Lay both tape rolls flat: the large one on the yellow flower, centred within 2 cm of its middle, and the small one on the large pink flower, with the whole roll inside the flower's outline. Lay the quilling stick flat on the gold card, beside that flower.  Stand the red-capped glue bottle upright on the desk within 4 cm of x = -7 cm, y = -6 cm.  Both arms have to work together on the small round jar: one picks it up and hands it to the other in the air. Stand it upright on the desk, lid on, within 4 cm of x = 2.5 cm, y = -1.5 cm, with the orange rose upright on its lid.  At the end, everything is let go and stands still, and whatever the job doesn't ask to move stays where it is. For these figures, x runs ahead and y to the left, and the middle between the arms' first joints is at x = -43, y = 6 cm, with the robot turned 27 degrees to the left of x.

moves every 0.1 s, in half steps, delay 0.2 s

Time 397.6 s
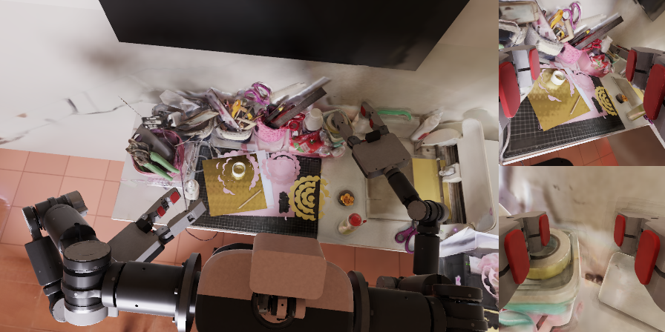C571 R596783400471531591595497531085e628773252 L463766319564524573571445456106e373735298

R500500500
R500500500
R498506496
R501500491
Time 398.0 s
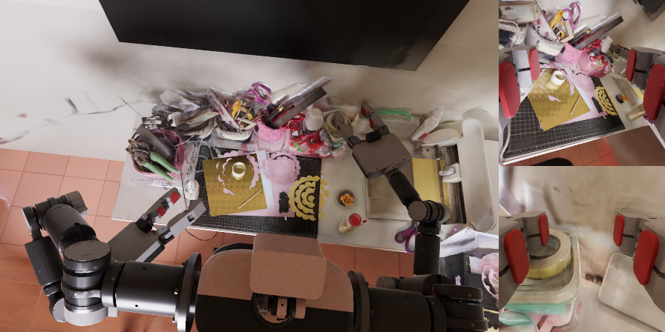C571 R596783400471531591595498531085e628773251 L463766319564524573571445456106e373735298

R500500496e500500496
hold
hold
hold
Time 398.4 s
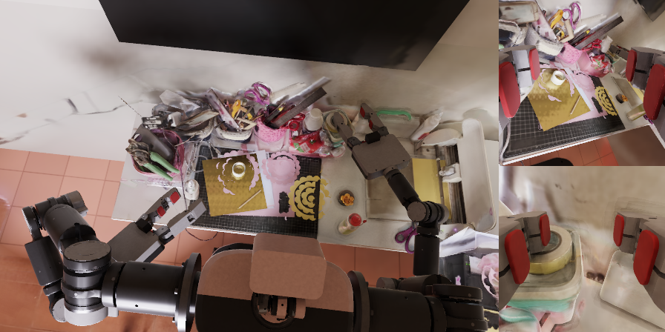C571 R595783399471531590595498531085e628773251 L463766319564524573571445456106e373735298

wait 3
R495500497500500500489
R492500495500500500489
R489502495500500500490
R488502497500500500488
R491500499
